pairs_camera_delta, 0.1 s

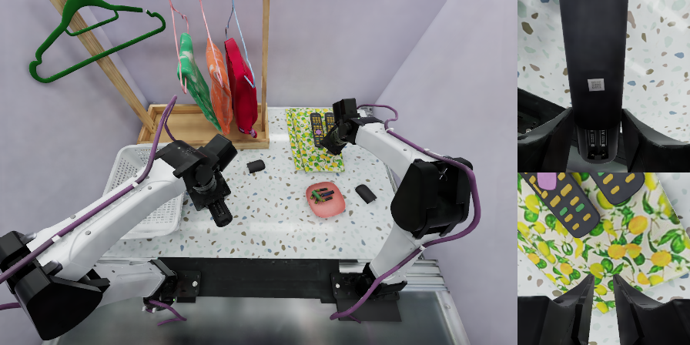R 272 -98 758, 16 -3 99, 76 64 -10, 19. L -137 85 576, -15 26 95, 86 -44 26, 50. Camera 703, 0 -47 -88

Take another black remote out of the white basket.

R: position x=-2 y=+23 z=-14 rotation rx=-2.4 ry=+2.3 rz=+6.5 grip=-1 | L: position x=+29 y=-5 z=-3 rotation rx=+1.5 ry=-3.5 rz=-4.7 grip=-42
